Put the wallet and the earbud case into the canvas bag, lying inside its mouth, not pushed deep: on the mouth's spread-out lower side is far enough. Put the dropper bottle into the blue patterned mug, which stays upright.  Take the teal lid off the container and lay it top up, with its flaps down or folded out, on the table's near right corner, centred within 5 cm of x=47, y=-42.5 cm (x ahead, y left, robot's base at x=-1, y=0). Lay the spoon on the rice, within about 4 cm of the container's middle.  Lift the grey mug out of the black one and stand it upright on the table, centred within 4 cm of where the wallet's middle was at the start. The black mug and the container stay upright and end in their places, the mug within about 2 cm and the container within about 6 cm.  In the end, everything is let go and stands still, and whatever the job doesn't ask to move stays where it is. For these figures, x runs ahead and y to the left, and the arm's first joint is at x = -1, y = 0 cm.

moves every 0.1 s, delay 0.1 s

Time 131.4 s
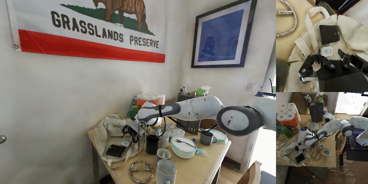C512 R475631413448584488420456539075e596548344

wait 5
R506482500
R512464500
R521450499500500499500
R529441495500500497500
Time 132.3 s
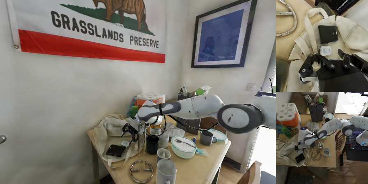C512 R475627414447584489420455540075e597544345

R537441490500500495500
R543445485500500493500
R549451481500501491500
R553455478500502490500
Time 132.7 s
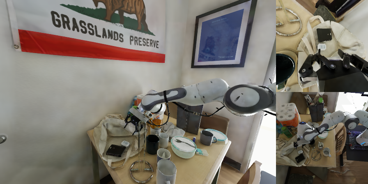C512 R481609415448585489419455537075e603526346

R544471480500502492500
R535485484499503493500
R526497488499503495500
R519503492499504496500
